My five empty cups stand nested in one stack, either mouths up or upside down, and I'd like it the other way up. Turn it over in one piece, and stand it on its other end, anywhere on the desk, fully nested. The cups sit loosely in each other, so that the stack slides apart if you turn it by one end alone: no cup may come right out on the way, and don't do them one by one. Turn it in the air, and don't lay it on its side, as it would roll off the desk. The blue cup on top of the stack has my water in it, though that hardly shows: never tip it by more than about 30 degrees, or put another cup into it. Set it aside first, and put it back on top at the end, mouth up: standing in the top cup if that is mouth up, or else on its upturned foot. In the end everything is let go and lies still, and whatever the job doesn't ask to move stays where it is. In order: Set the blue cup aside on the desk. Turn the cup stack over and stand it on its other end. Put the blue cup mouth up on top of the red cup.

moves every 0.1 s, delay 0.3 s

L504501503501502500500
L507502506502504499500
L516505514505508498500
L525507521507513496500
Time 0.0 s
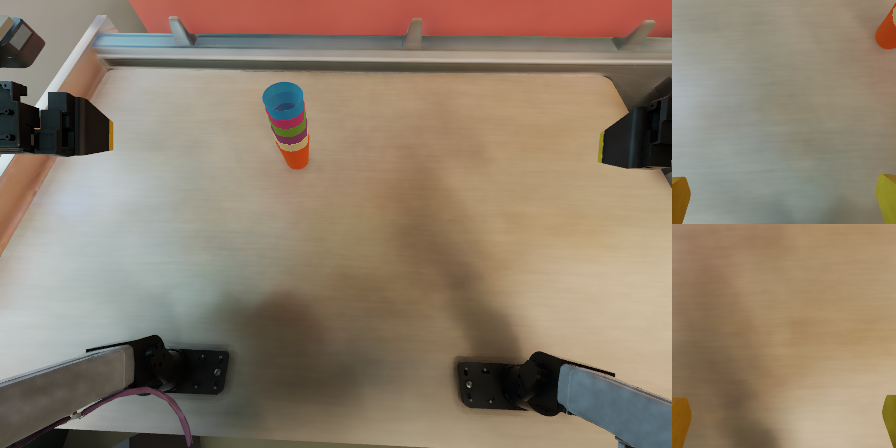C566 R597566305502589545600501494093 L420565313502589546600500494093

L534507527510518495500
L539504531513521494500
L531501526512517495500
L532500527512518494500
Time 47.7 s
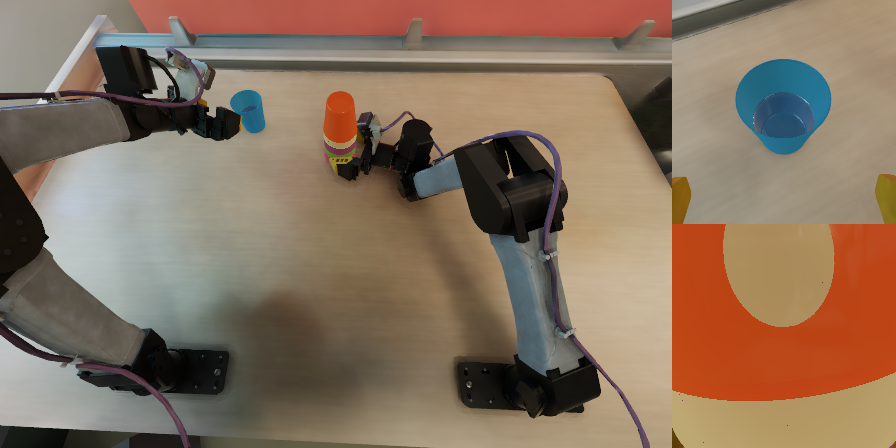C566 R504631366406505535535500594093 L439612375540559570587499451092

R504497499 L503503504
R507496497 L505505507
R520494493 L511513517
R533492488 L517520527
R541483484 L520527534
R544477482499501500500 L522536534
R537474482 L517535528
R529464480501501502500 L513530526
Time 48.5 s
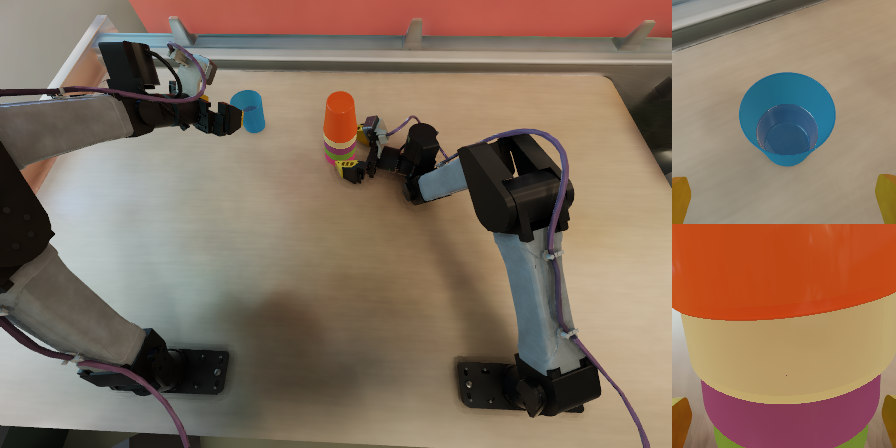C566 R509632364407505536536500593093 L441612379540557571587500451092

R524454478504501502500 L511526525
R522449478505502503500 L512524524
R522443479506503503500 L512524519
R523443480506504503500 L511524515
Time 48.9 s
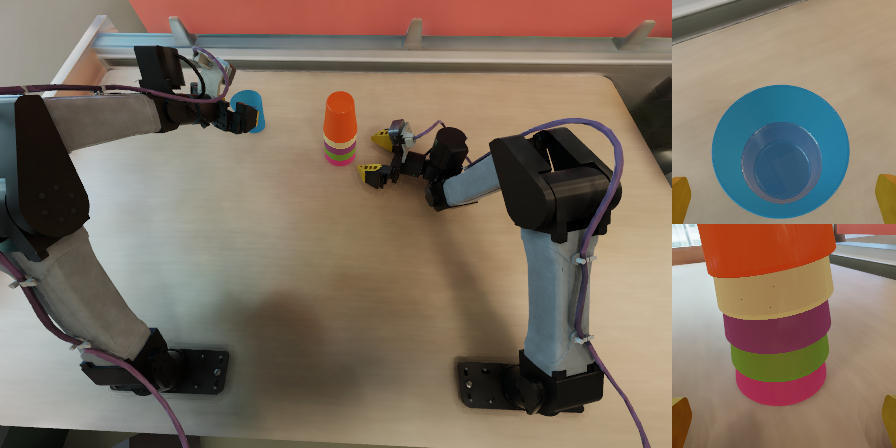C566 R523630359409509540541505591093 L445619387541559570587499450092

R523446478505505503500 L509523513
R523447478504506502500 L507520511
R523448478503507502500 L505519508
R523452480502507502500 L505519506
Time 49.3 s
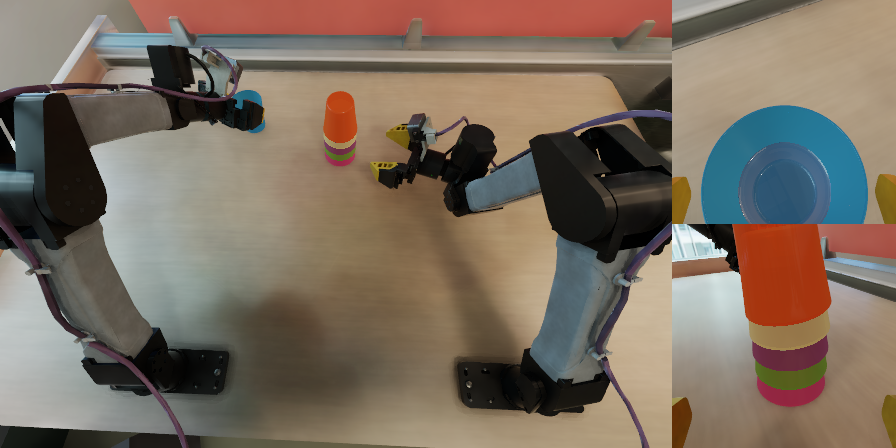C566 R529617353411506544545503589093 L448621390540558571587500450092

R517466486500506502500 L506519506
R516476489498506502500 L506519506
R515483489496505501500 L505519506
R515483488495506501500 L505517504
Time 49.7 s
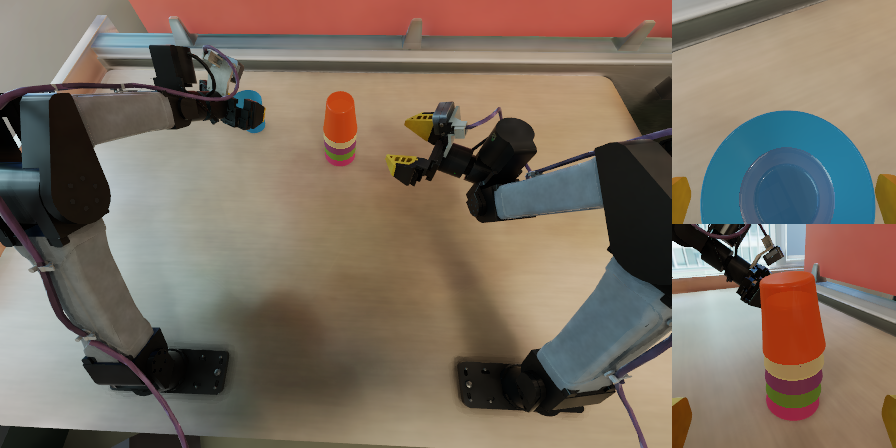C566 R535604347412502548548498588093 L448621391540558571587500451092

R514479490497506501500 L503511502
R512482491498505501500 L501502502
R511487492497504501500 L500497503
R510491493496504501500 L499496502
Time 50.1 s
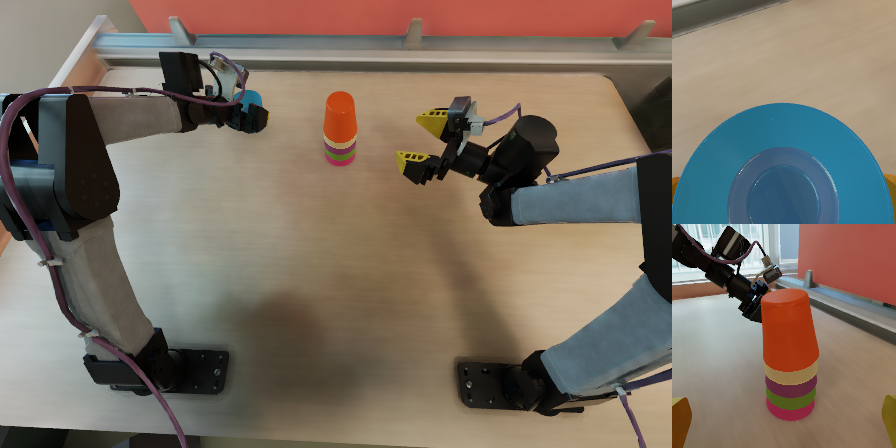C566 R538599344414502551551499586093 L449626392540559570587499451092

R509491492496504501500
R509489492497504501500
R509488492497504501500 L500502499
R509490493497504501500
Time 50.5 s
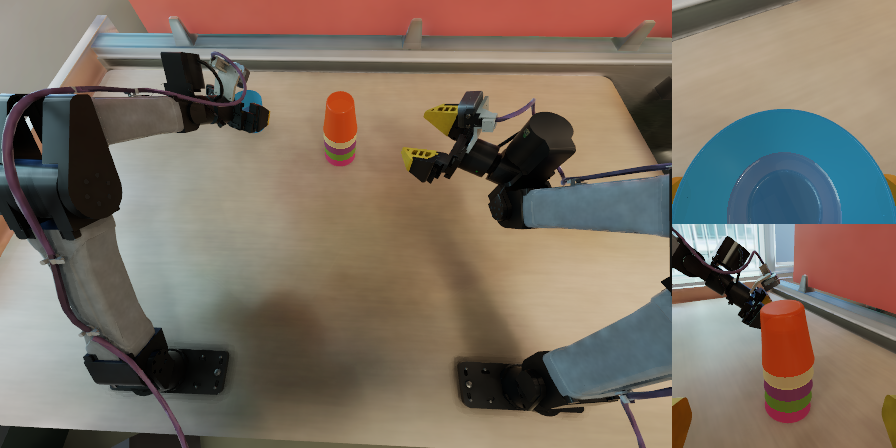C566 R540595343415502553553499585093 L449626393540559571587500451092

R507493494497504501500
R506496495497503501500
R505497496497503501500
R505496496497503501500
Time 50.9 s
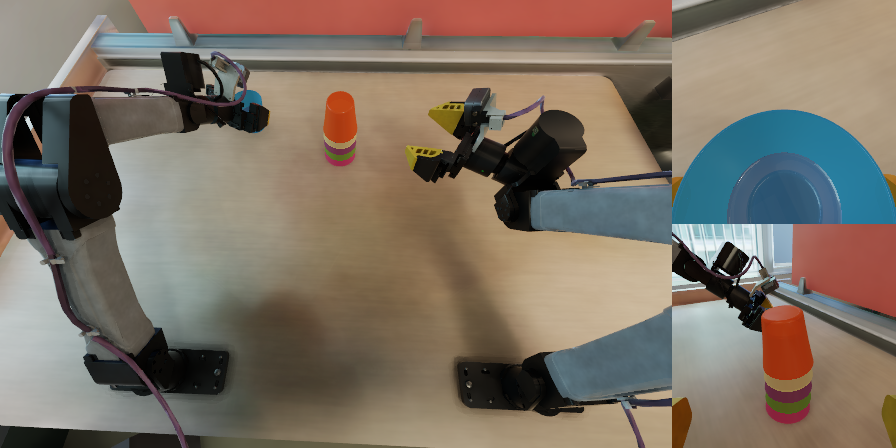C566 R541593342416502554553499584093 L449626393540558571587500451092

R505496496497503501500
R504496497498502501500
R503497499
hold
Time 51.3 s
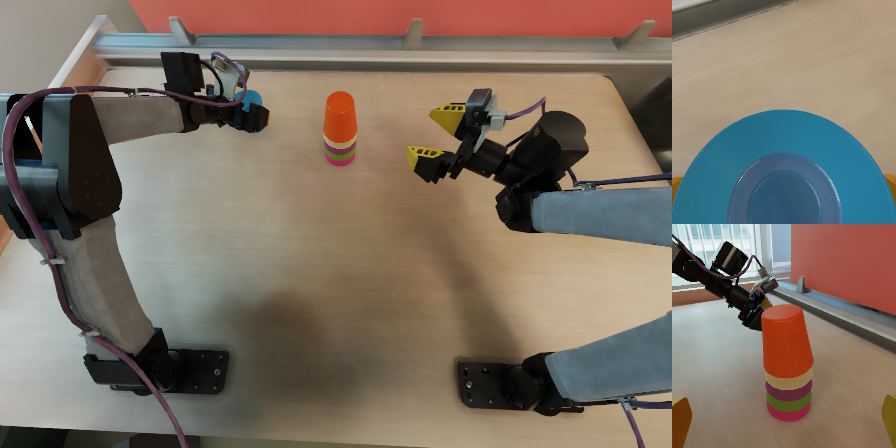C566 R542593341416502554554500584093 L449626393540558571587500451092

hold
hold
hold
hold
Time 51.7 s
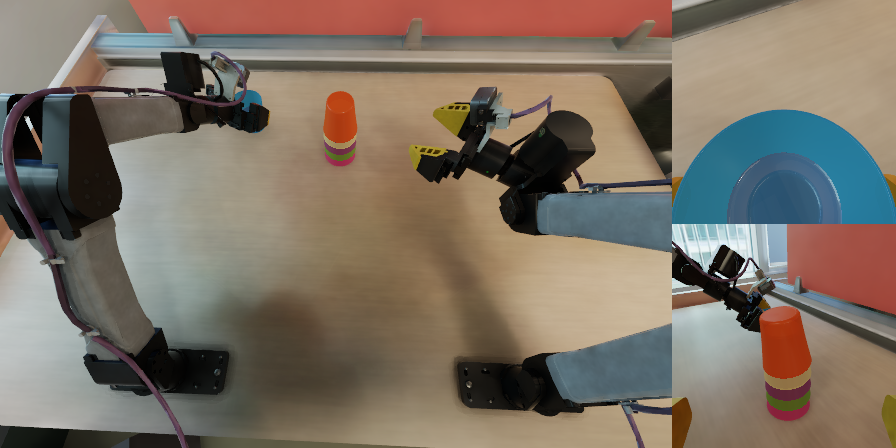C566 R543592341417502556556502583093 L449626393540558571587500451092

hold
L500501499500501500495
L500501499500501500495
L500501499500501500494
L500501499500501500494
L500501499500501500494
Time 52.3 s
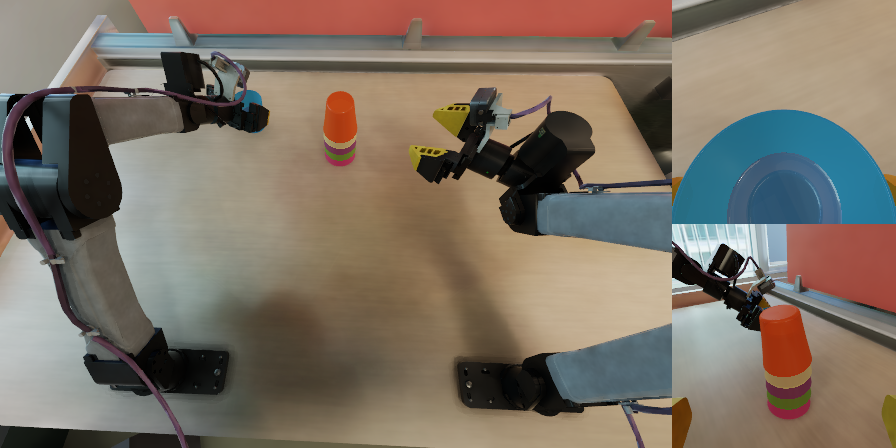C566 R543592341417503556556502583093 L449626393540558571587500451089

L500501499500501500494
L501501499500501500494
L501501499500501500494
L501501499500501500494
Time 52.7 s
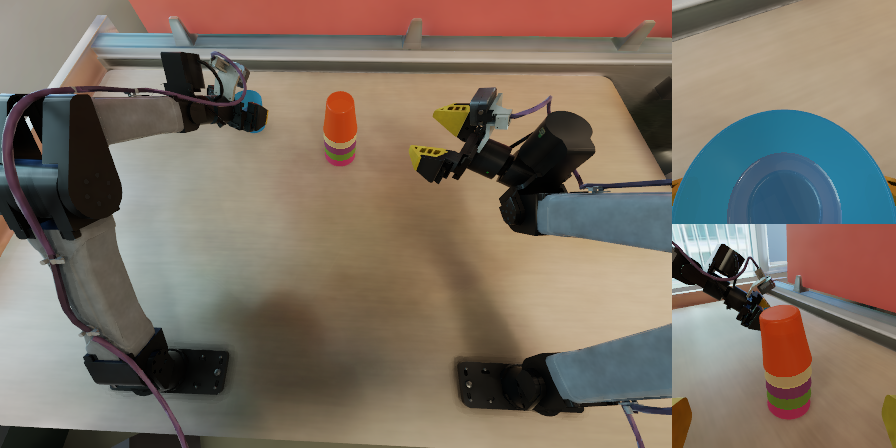C566 R543592341417503556556502583093 L449626393540558571587500451080

L501501499500501500494
L501501499500501500494
L501501499500501500494
L501501499500500500494
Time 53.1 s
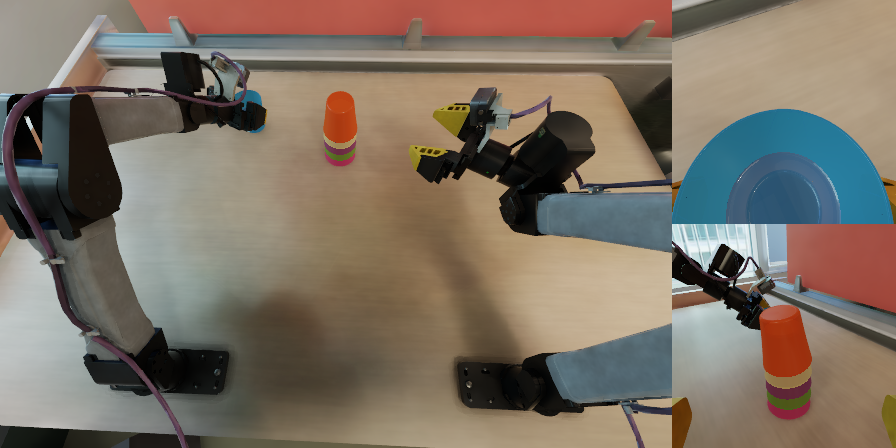C566 R543592341417503556556502583093 L449626393540558571587500451074

L501501499499500500494
L500501499499500500507
hold
L500497499
